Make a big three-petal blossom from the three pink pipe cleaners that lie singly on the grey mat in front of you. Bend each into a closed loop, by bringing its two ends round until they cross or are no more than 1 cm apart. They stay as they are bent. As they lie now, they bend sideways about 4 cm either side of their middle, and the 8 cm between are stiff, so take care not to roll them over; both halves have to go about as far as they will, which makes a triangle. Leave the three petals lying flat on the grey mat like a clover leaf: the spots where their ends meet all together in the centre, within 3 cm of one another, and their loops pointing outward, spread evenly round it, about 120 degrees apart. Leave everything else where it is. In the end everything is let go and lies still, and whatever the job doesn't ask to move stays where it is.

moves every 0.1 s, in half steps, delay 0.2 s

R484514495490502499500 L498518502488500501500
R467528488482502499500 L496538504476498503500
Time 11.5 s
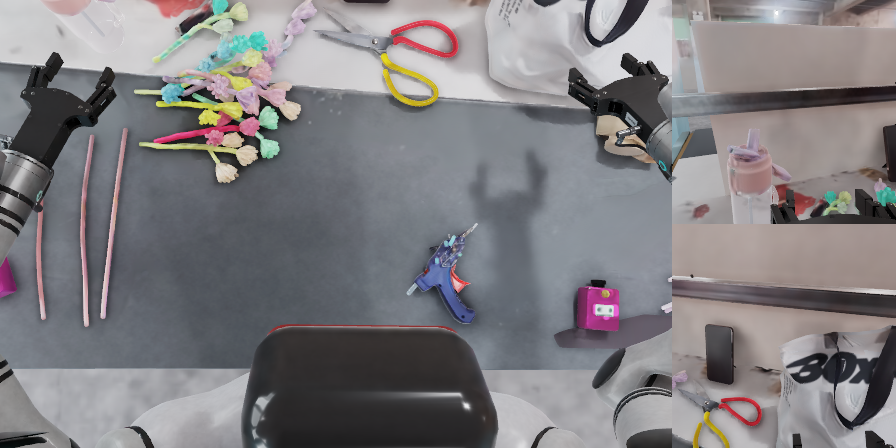C583 R584662320480559578596496528064e584651223 L421661320526527593596500473065e423651198

R459530488480500499500 L496540500472500506500
R461530486480502499500 L494540498472502506500e455482519
R461526484480504499500e505494520 L492538494474500507500
R461526482480504499500e507492520 L491536489474500507500
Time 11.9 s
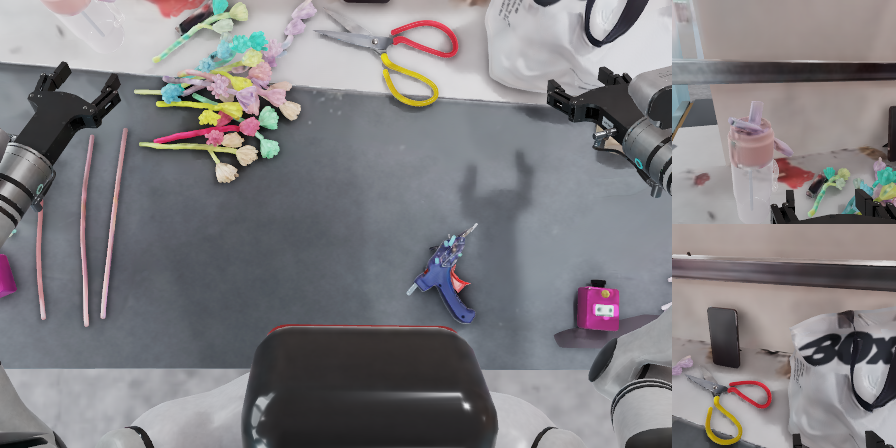C583 R578668317481569570597500526064e583650226 L420669320525542587597495474065e418649201

R467524480480502497500 L491532487472500504500
R465522480478502497500 L489530485472498504500
R463518478480502497500 L487530479472500506500
R461518478480502499500 L487528477472500506500
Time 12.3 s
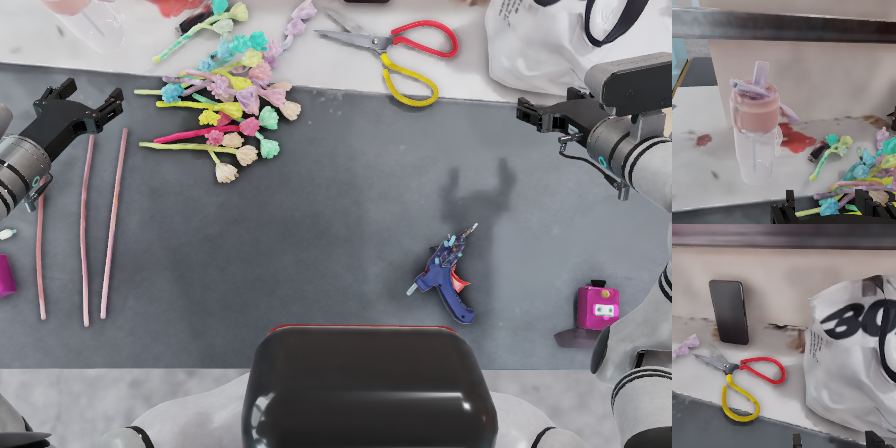C583 R571674313484579559597503522064e583649231 L418676317523560577597492477065e411646206

R461518476480504499500e506484532 L483522475474498507500
R461516474478504499500e510480533 L484520471474498507500
R470512472478502495500 L484518467472498506500
R467508474480502497500 L484514467472498506500
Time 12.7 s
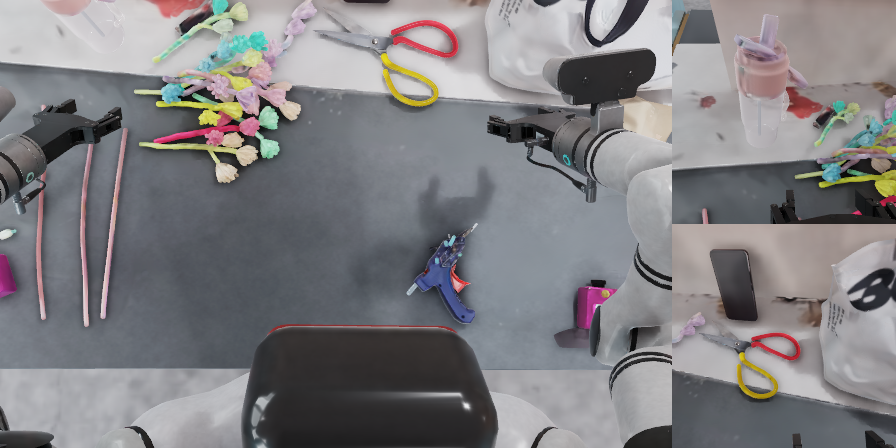C583 R562678308486588546598506518064e581647238 L416682312520575563598490481065e404642212

R464508472480502497500 L482508465472498506500
R464508470480504497500e500476536 L480506463472496506500
R462504470480504497500e506472536 L482500461474496505500
R472500470480502495500 L482498459474498505500
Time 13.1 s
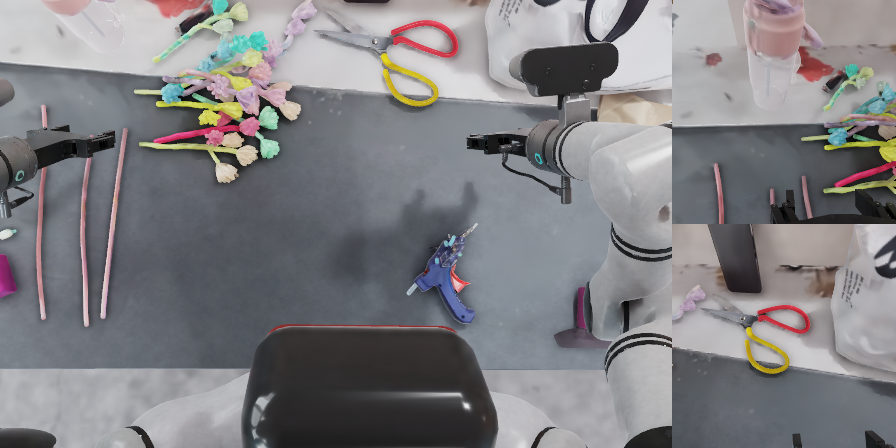C583 R555680302489594532599506514064e579643245 L412685304516588546598490486065e399636219

R468498468480502497500 L480494457472498506500
R462498466478502497500 L481488455472496506500
R464494466478502497500 L481484455474496507500
R470490470480502495500 L481482453474496507500
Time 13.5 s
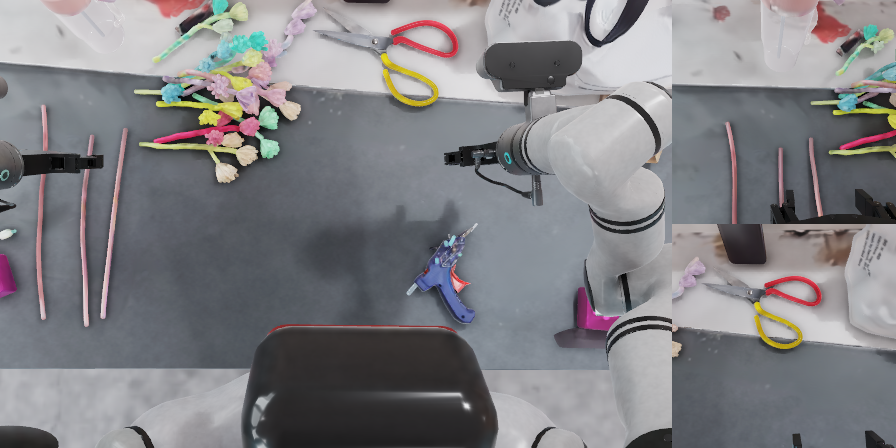C583 R548681295492598518599506509064e577638253 L409685295511596527599491491065e395630226

R470488468482504495500 L481476453472496506500
R468488468482504495500 L481472453472498506500
R470486470482502495500 L480470457476498507500e479444521
R473486474484502497500 L484472463480496507500e477442513
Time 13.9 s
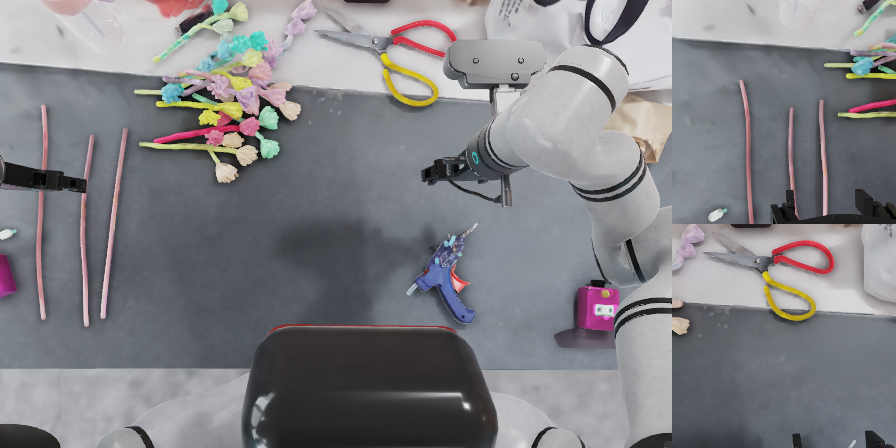C583 R540679286496600501600504504064e576630261 L404680283506600504600494496065e392622233

R481488481488500497500 L484474473484498507500
R485490483490500497500 L487478477488500505500
R487492487492502498500e501472516 L491482481490498503500
R491492489494502498500e507470514 L493486486492498502500e486460501
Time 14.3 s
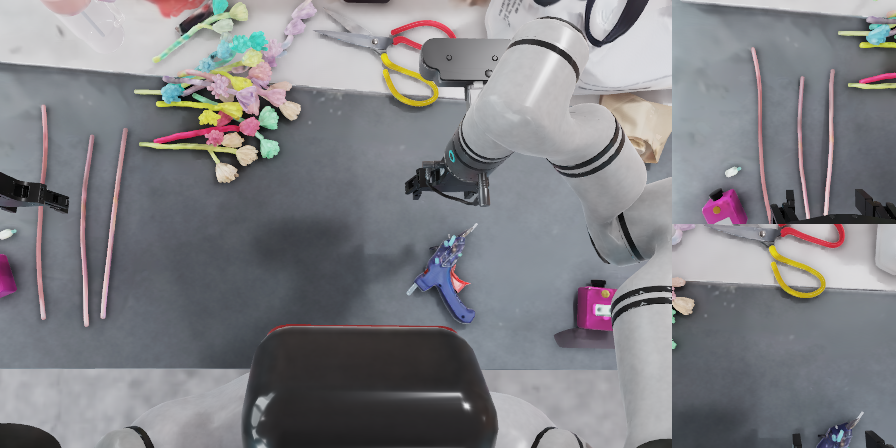C583 R536677282498600492600503503064e573625265 L402676277502600493600498499065e390614236

R494492496496500498500 L495488490494498502500e484454497
R494494496496500498500 L492486492496498502500
R492496494496502500500 L494490492496500502500
R492496492496500500500e511472511 L495492490494500502500
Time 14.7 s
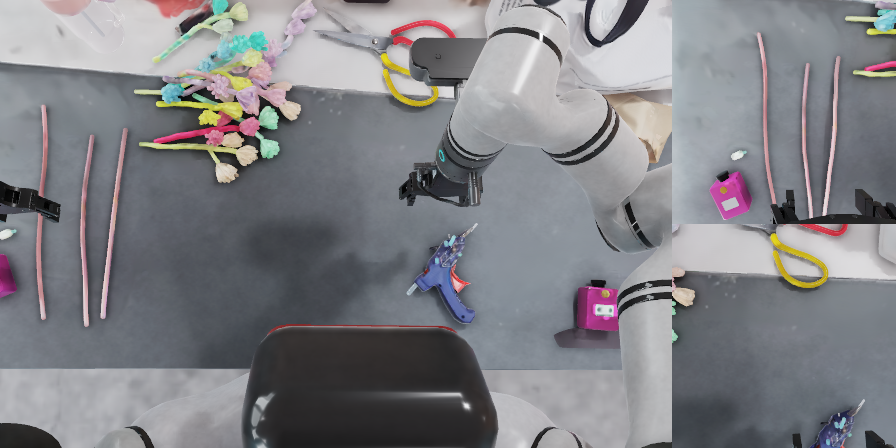C583 R534676280499599488600501501064e574621268 L400673274501599487600499500065e388608236

R492496492496500500500e515464513 L497490490494500502500e492464502
R496494500 L498492494e490460497
L496494500
hold
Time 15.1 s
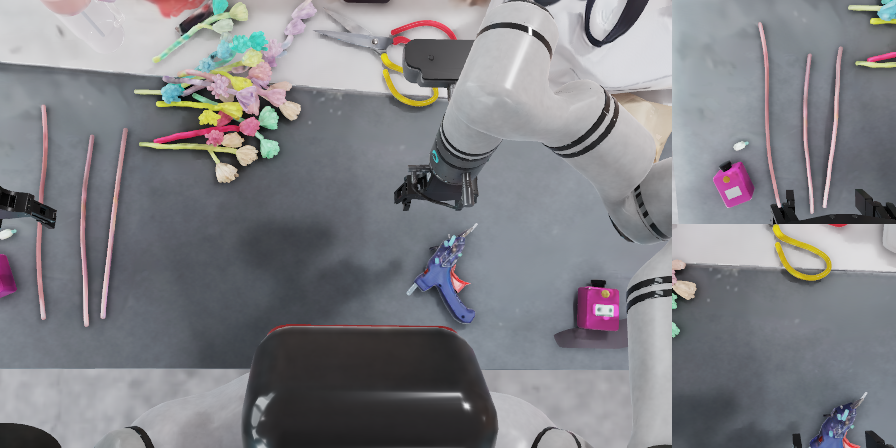C583 R533675279499599485600501501064e575617269 L400672272500599483600500500065e387604237

hold
hold
R486506507500500504460 L500528500502498500460
R471514514501500510460 L502556504506496500460
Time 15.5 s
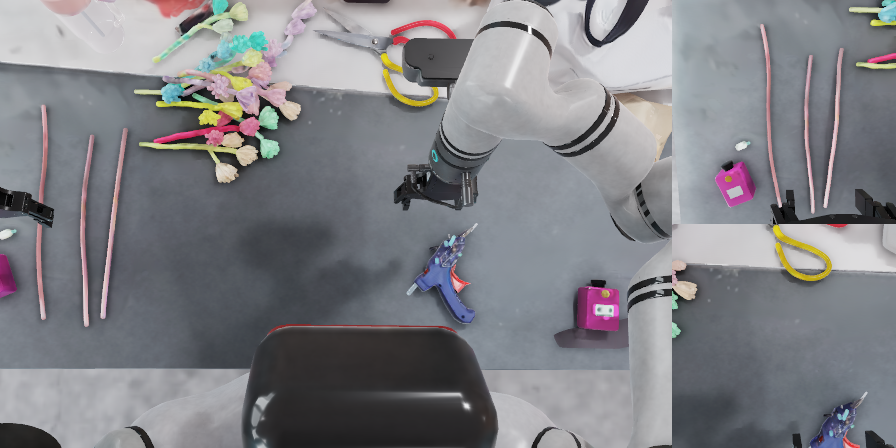C583 R533675279499599485600501501064e575617269 L399672272500599483600500500065e387602236

R465516516505498512460 L504570500508496500469
R467518516503498512468e514492499 L506570500510496501488
R467518516503498514480e516490501 L506570500508496500500
R469514520505500514495 L506568502508496500500
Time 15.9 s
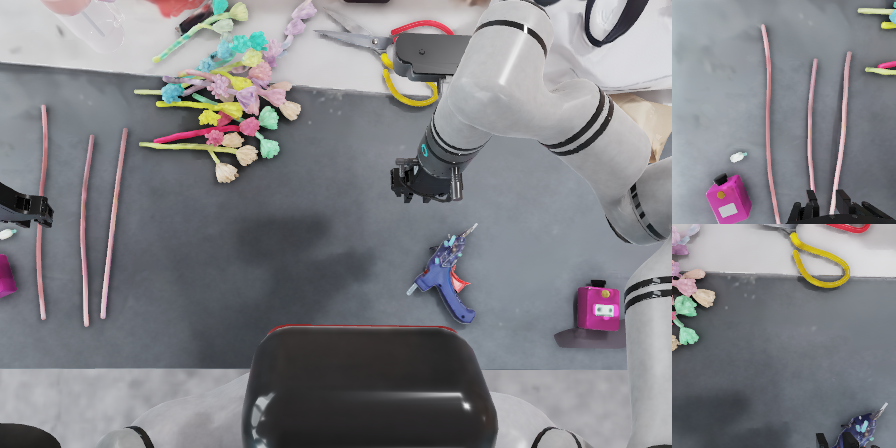C583 R527678281493599487600507502012e574617269 L400682273500599489600501502023e387607233

R483510509502500506500 L504540500
R484510505502498506500 L504536500504498498500
R479510509504498508500 L502542504506498498500
R479512509502500508500 L504544498504498500500
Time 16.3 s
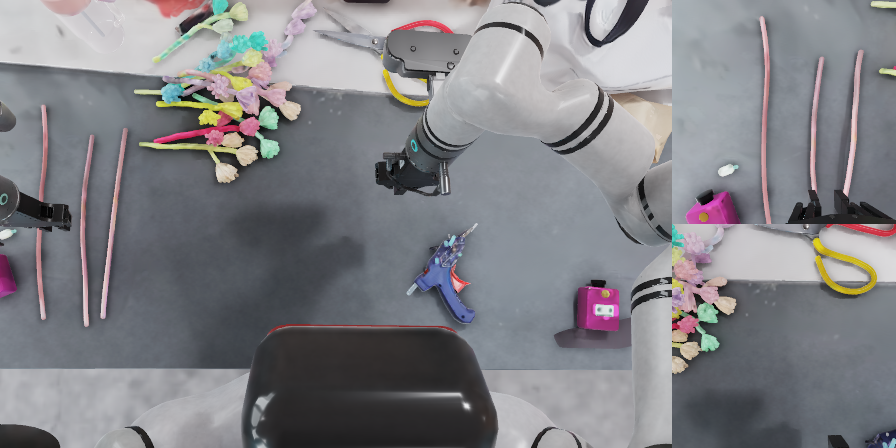C583 R522680285485598489599515503000e576617269 L400693274499600494600501505022e387614228

R488508505 L502526498
R490506503502500504500 L504520500502500498500
R490506503 L502522502504500500500
R490506503500498504500 L500522498
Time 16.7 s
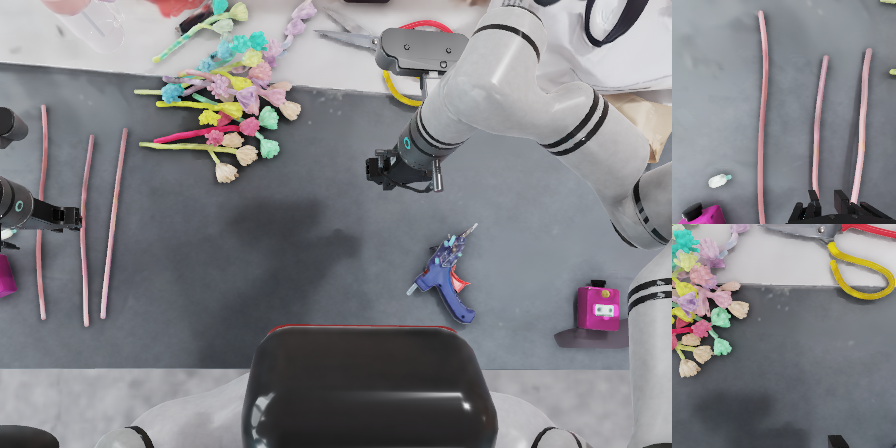C583 R518682286481598491598519504000e576618268 L401700274500600497600500506022e388617226

R492506504 L502518500502498500500
R492504502502500502500 L502516500
R492504502 L502516498
R494506502500500504500 L500516500502500498500
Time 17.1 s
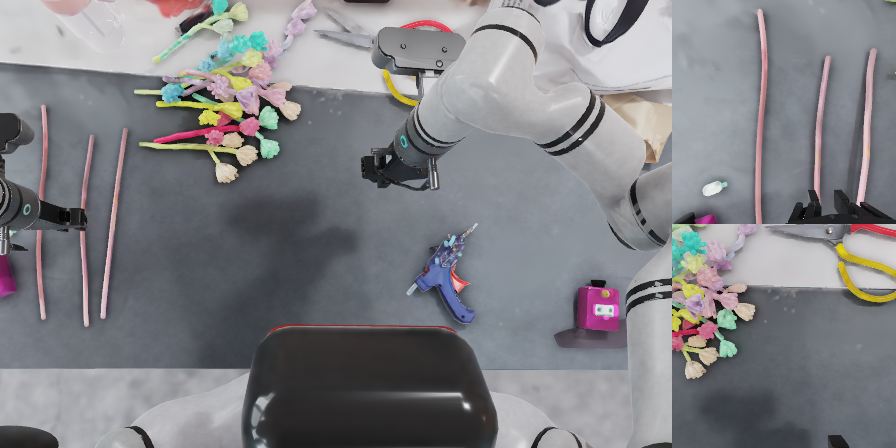C583 R516683287479597491598521505000e575619268 L401703274499600499600501507022e388619225

R494506502 L500514500
R496504502 L500510498
L502506500
hold
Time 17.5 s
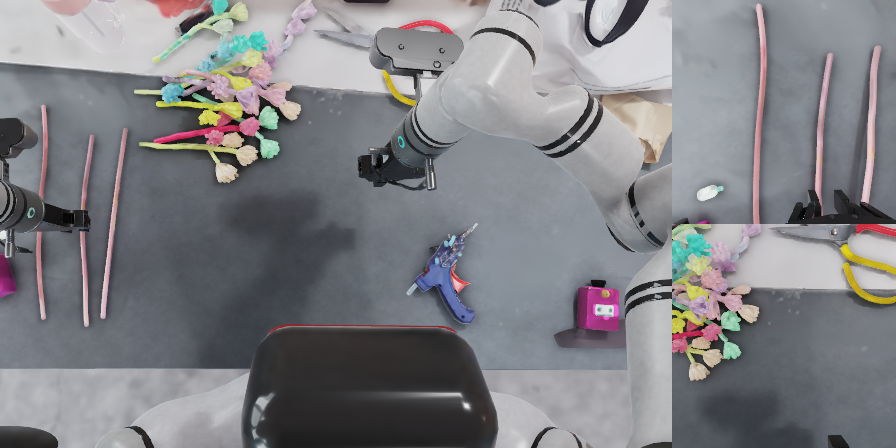C583 R515684288477597492597523505000e575620268 L401706274500600500600500507022e389621224

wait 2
L498512500
L498520502
L500520500
L500518500
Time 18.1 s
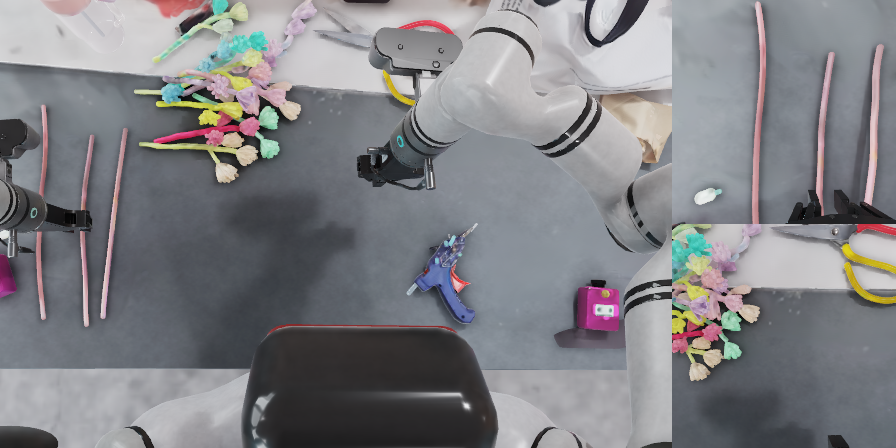C583 R515684288477597492597523505000e575620268 L401708274500600500600500507022e389622224

L500516502502502500500
L500514500
L500512498
L500514498
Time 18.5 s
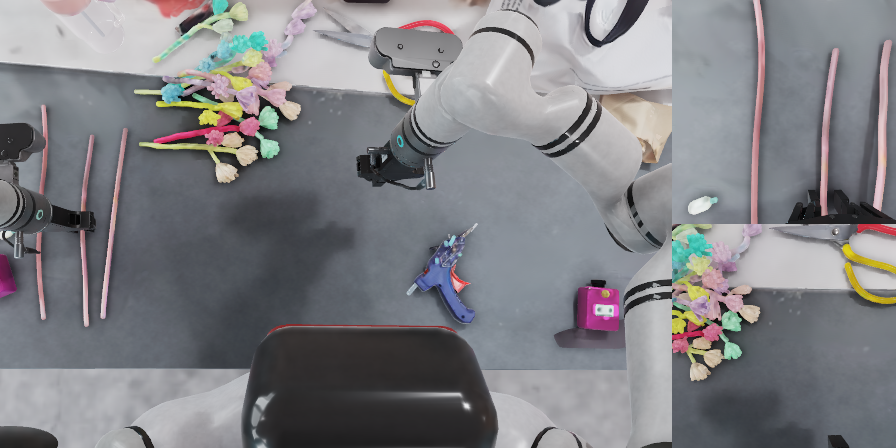C583 R515684288477597492597523505000e575620268 L401711275500600501600500506022e390623224

L500510500
L500504500
L500502500
L502502500
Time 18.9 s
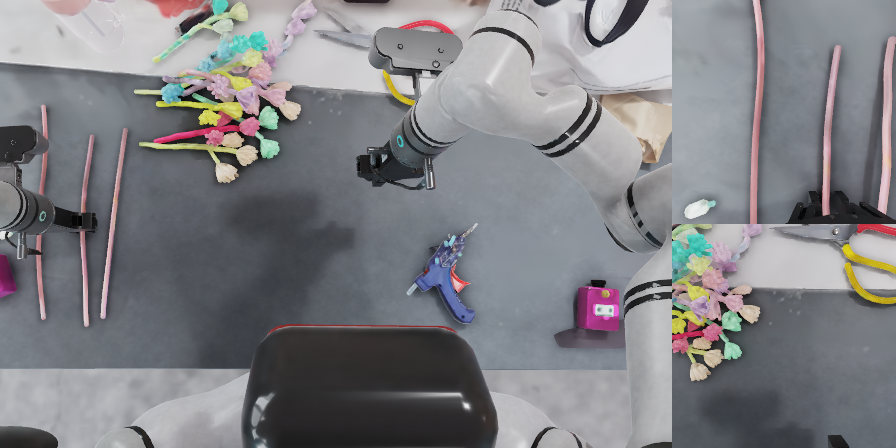C583 R515684288477597492597523505000e575620268 L401713275500600501600500506020e391624223

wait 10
R498500500502500502500 L502504500498500500489
R494502502 L502504498498500500489
R494504502500500502500 L506506498500500500494
R494506504 L504504500
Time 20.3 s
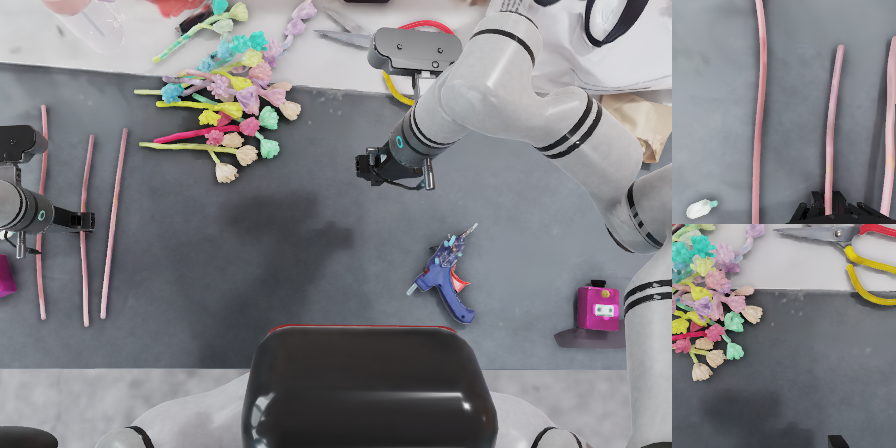C583 R514684288477597492597524505000e575620267 L400713275500600500600500506013e391624224

R494504504502500504500 L500504500500500500492
R492504504 L500504500500500500492
R494506502 L500504498500500500495
R494504502502498502500 L500502498500500500495
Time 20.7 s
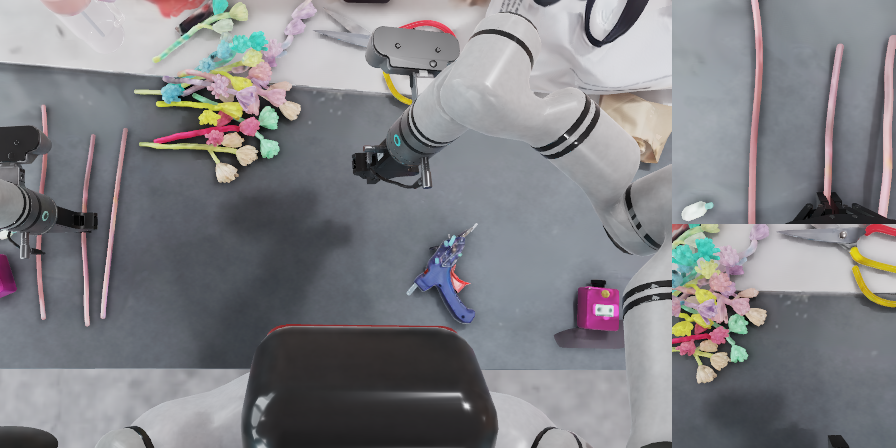C583 R513684289475596493596526505000e575621267 L401714275499600500600500506006e391624224

R492504502 L500476498498500500495
R494506502500500504500 L500450498
R494506502 L504432506502514500495
R494506502500500502500 L512432505502528500495
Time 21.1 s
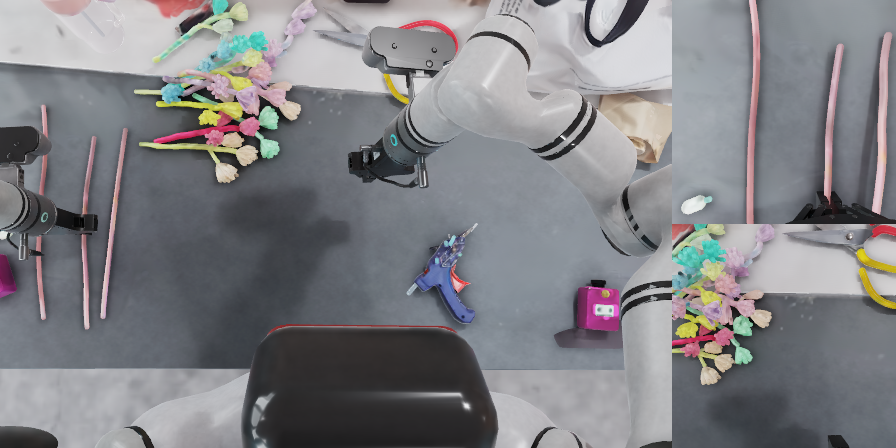C583 R511685290473596494596527506000e575621267 L402711274500600500600500505006e390623224

R492504502502498504500 L528440504500532502495
R494504504 L540448504500532502495
R494504502 L554464505500534500495
R492504502502500502500 L560478503500532500495
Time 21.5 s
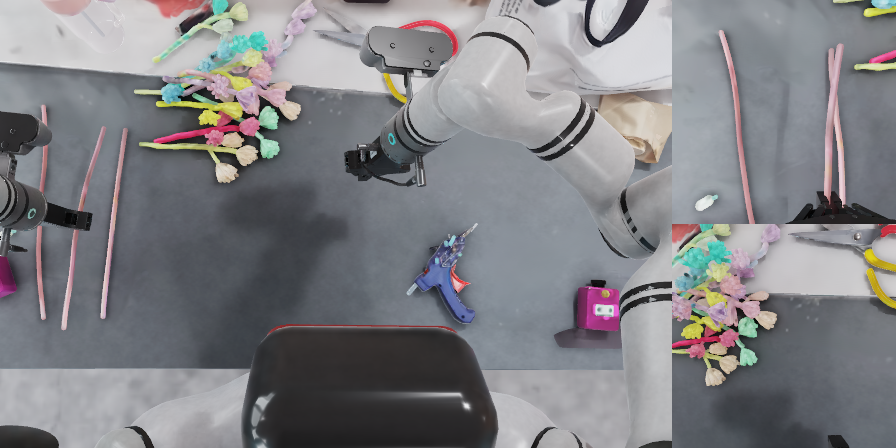C583 R510686290471595494595530507000e575622266 L407698275500600500599500486006e388617226

R492504504 L566490504500534500495
R494506502500500504500 L570496502500534500495
R494506502 L570498504500534500495
R494506502500500502500 L568498506500534500495
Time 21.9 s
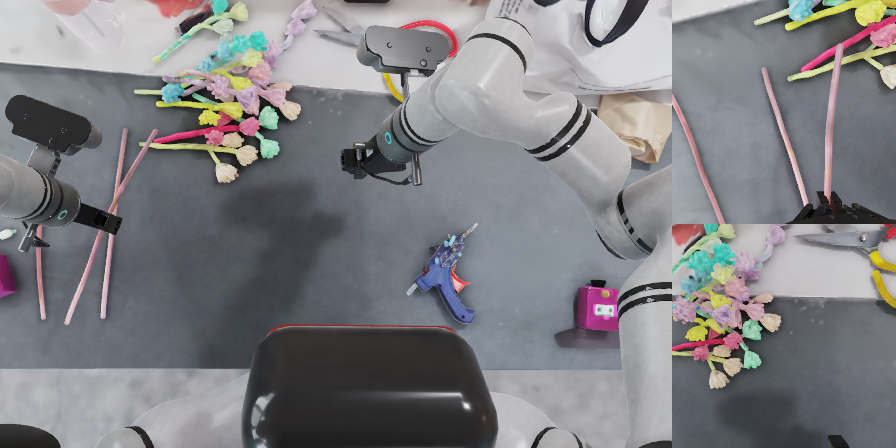C583 R508687291469595495595531507000e574623266 L420694275500600500593500462006e390617232

R494504502502500502500 L568498508502534502495
R494504502502500504500 L570498508502534502495
R494506502 L570498508500534500495
R494506502 L570500510500534500495
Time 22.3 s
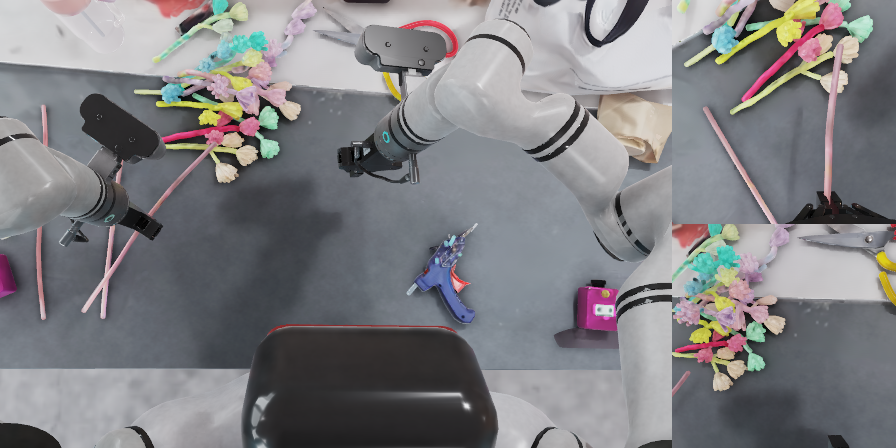C583 R507687292467594495594533507000e574624266 L434694275500600500581500441006e395619242

R494504502502500502500 L570500510502532500495
R492504502 L570500510502534500495
R494506502502498504500 L570502510500534500495
R494506502 L570502510500532500495e558512541
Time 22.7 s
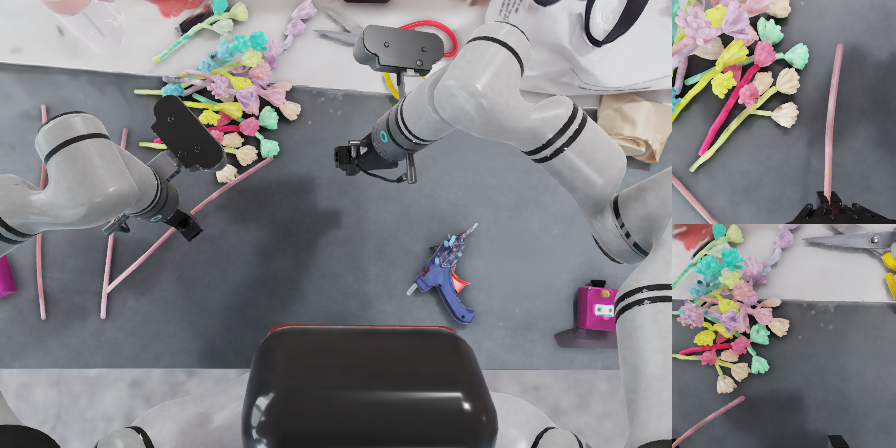C583 R506688293466594496594534507000e574624265 L449695277500600500564500423006e404621251

R496506502 L564500510500530500495
R494504502 L554500507500526500495
R494502502502500502500 L542500508502520502495
L524500505502512502495
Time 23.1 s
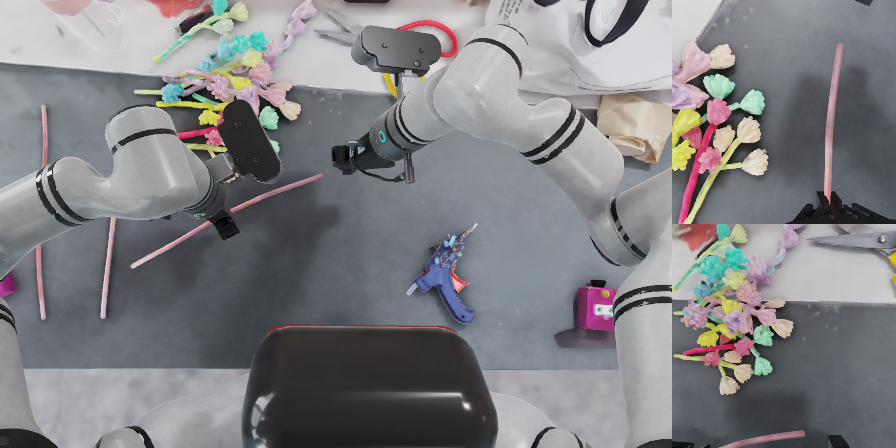C583 R504689293464593496593536508000e574625265 L462695278501600500545499411006e414623259

L520500505500510500495
R500504498 L520500505500510500495
R498504500 L522500503500510500495
L516500503500508500495
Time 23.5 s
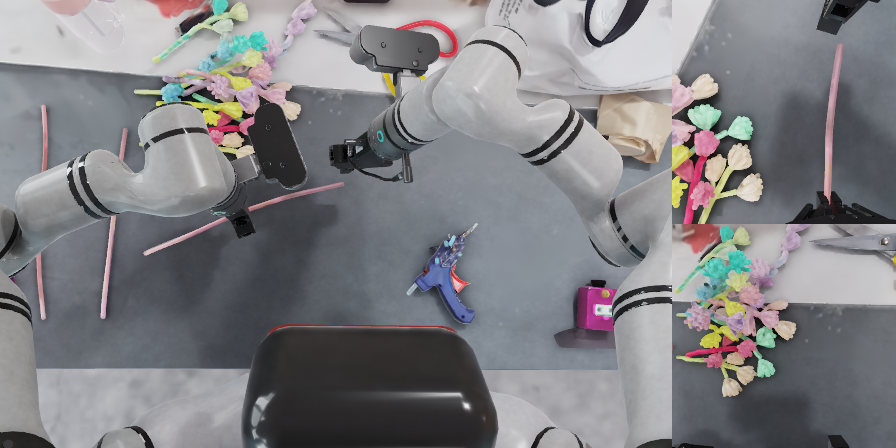C583 R504689294463593497593537508000e574625265 L468695279500600500536500407006e419623262

L514500503500506500495
R498500500500498502500 L512500503500506502495
R498500500 L512500503500506502495
R498502500 L512500503500506500495
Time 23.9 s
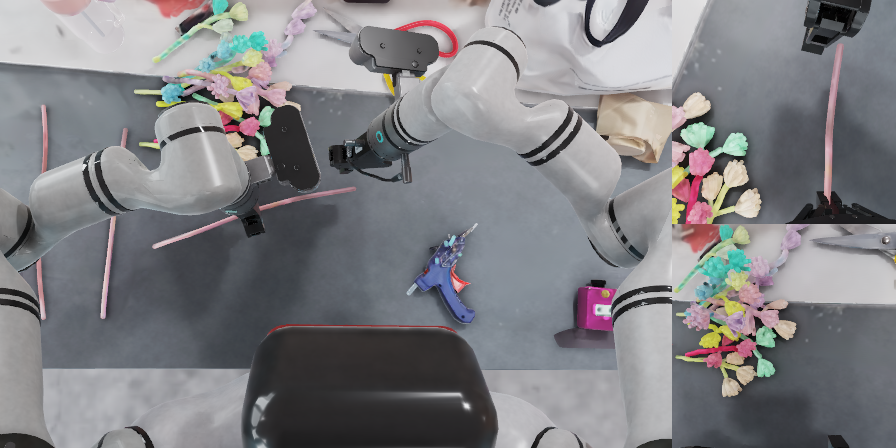C583 R503689294463593497592537509000e574626265 L472695279501600500530500405006e422623263

L510500503500506500495
L504500502
hold
hold
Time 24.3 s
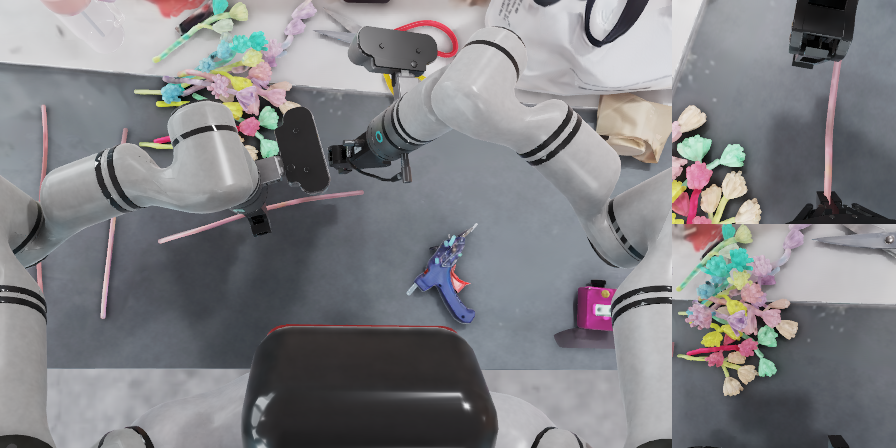C583 R503690294463593497592537509000e573626265 L474695280501600500527500404006e424622264

hold
R494530500
R490558497
R494548494
R498518494500506500500 L498500500500474500495
R502504496500510500500 L498500500500448500495
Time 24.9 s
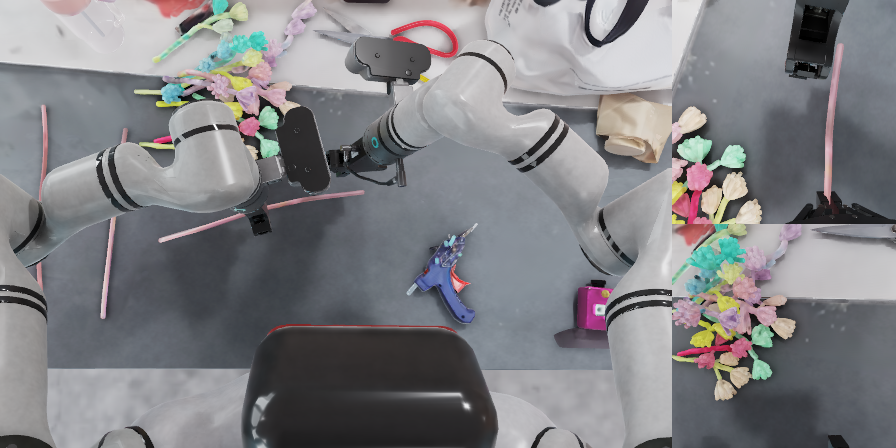C583 R502697293462593496592538509000e573629263 L474695280500600500526500404006e425623264

R498488492500514500500 L502500502500428500495
R495474488500518500500 L502500500500414500495
R487472481502516500500 L502500500500410500495
R481478479502516498500 L500500500500410500495
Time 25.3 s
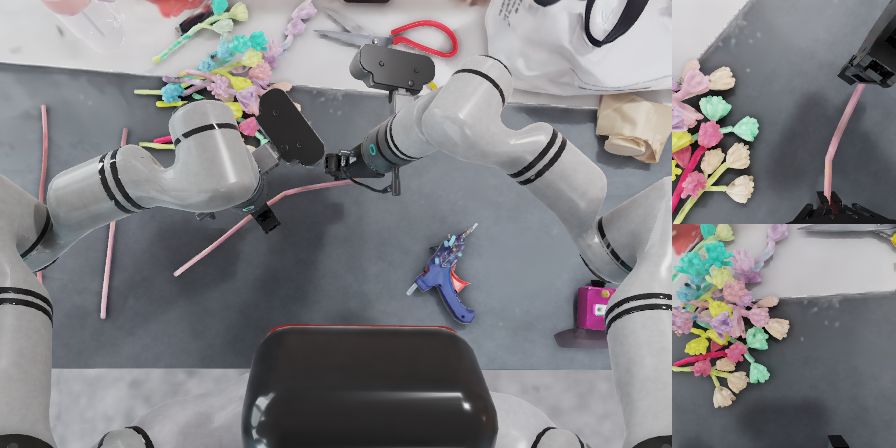C583 R501696292462592500592538500000e573631262 L473695280500600500566500425006e426625263

R474488472500514498500 L500500500500418500495
R470494472500512500500 L500502500500424500495
R475498479502508500500 L502502500500448500495
R485500485502504500500 L502502500500472500495
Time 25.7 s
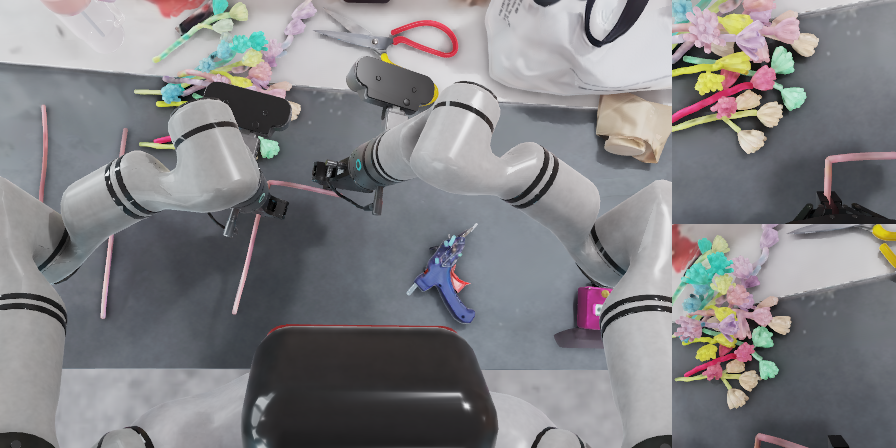C583 R497692288463593505592538487000e572632261 L473695279500600500598500481006e428630261

R498498496 L500500500502486500495e492492504
R510494507 Le488486507
R508466504 L498498504
R502440500 L500498504
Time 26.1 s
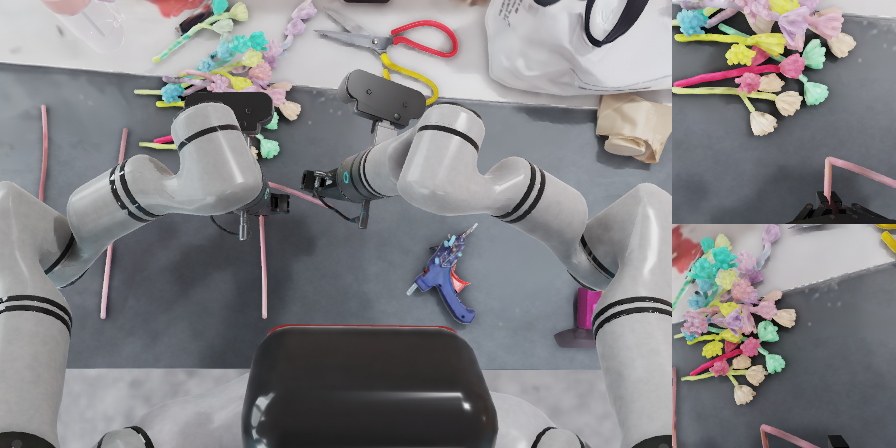C583 R495691285462592507591538485000e570633260 L473696279499600500600501501006e429631260

R494438498
R508468472 L500500502500452500495
R519490445 L500500502500406498495e506512492
R524514435 L500502498500402498495e507514490
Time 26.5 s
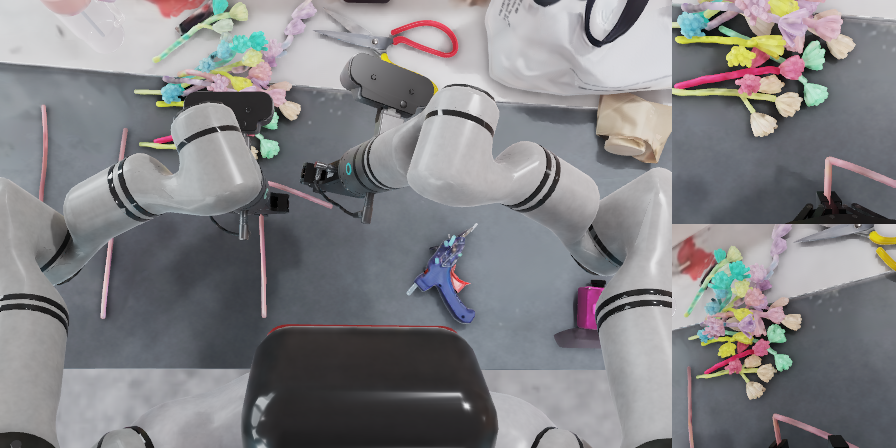C583 R495681283462592507591539485000e570630262 L473695279499600501599501517006e429631260

R523526439 L500500500500408500495
R516520457 L502500498500440500495
R514524461 L502500498498442498495
R517536451 L502500500500418498495e504506496
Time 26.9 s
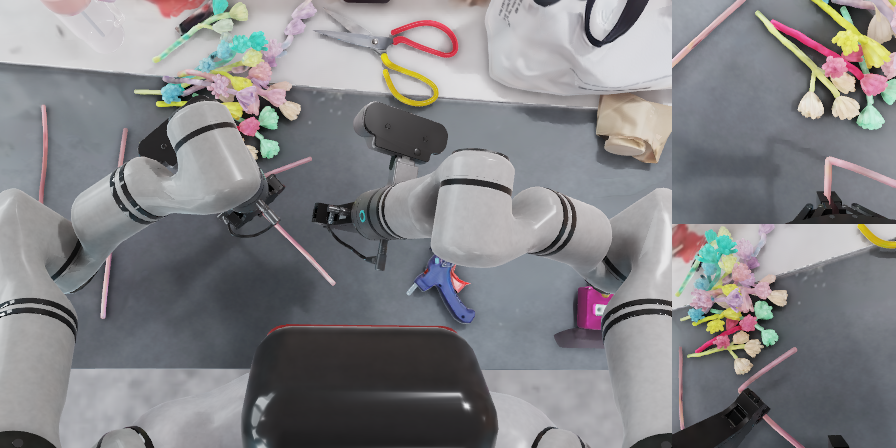C583 R499684271462592507591538485000e574635258 L473695279499600500569500572006e431633259

R512528457 L502502498500438500495e498498502
R505540482 L500500500500470500495
R500562498 L500500502500478500495
R502548500 L500500500500486500495
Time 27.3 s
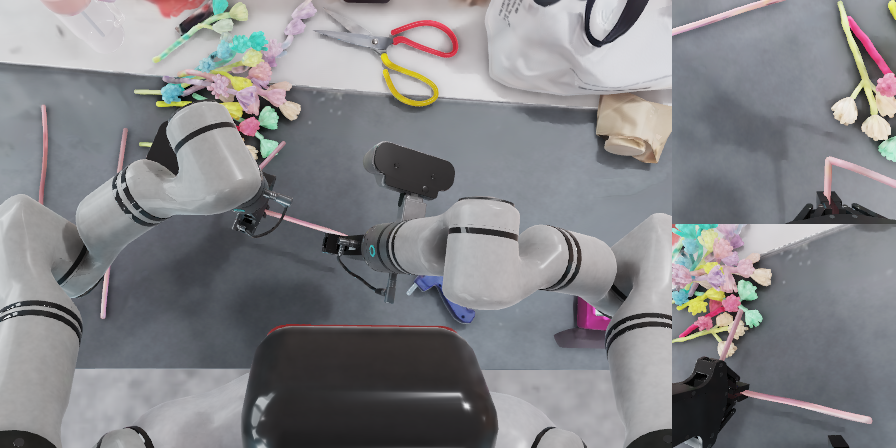C583 R501690264463592507591538485000e577639253 L474695278500600500533500594006e431634258

R504520502498492500500 L500500498500522500495e481476515
R506508506500480500500 L500500500500552500495e475466521
R505488516500472500500 L498498506502576500495
R499468522500466500500 L498498504500592500495
